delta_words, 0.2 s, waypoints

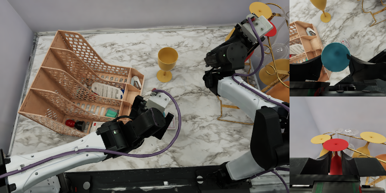R 369 482 433, 84 -17 51, 53 9 -85, 29. L 26 649 205, 41 62 67, 85 1 -53, 82. Camera 797, -1 92 40, 100 1 0

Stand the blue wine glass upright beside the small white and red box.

R close 4 L close 36
